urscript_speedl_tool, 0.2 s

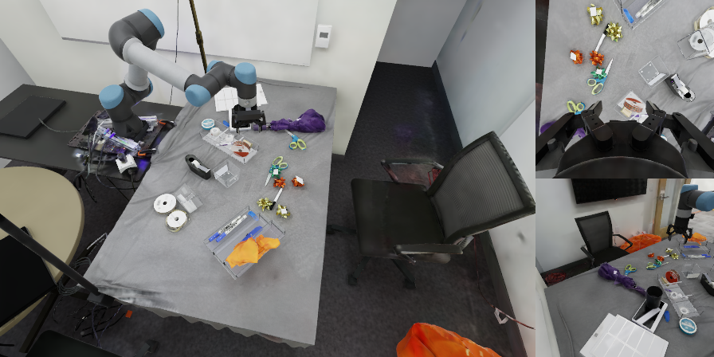R -80 818 884, -1 100 0, -99 -1 -12, 85. Camera 1078, 0 80 61, 100 0 0

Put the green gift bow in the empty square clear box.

speedl(in_tool([0.061, -0.184, 0.235, 0.01, 0.00, 0.35]), a=5)
rq_move(0)
